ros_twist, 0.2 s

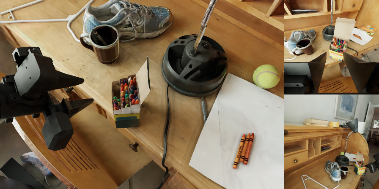R 468 -82 145, 80 -31 -51, -37 -93 -1, 45. Camera 373 -306 550, 36 29 -89, 65 -76 1

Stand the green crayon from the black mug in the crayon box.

twist: {linear: {x: -0.013, y: 0.006, z: 0.008}, angular: {x: 0.00, y: 0.04, z: 0.07}}
gripper: {position: 0.045}
